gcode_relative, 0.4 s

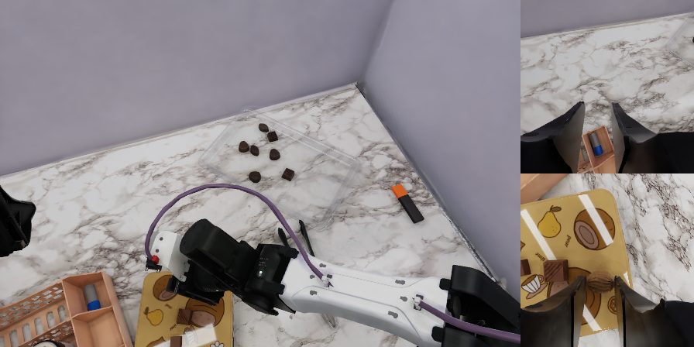R 315 60 113, 35 65 -67, 87 -49 -1, 29. L 435 251 336, 89 -17 -42, -19 -98 1, 30. Camera 122 -9 765, 50 -18 -85, -33 -94 0

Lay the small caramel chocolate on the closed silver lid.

T1 G91 G1 X-0.6 Y0.3 Z-7.4 A-0.4 B0.9 C0.5 S14.8
T2 G91 G1 X0.0 Y0.0 Z0.0 A0.0 B0.0 C0.0 S30.0
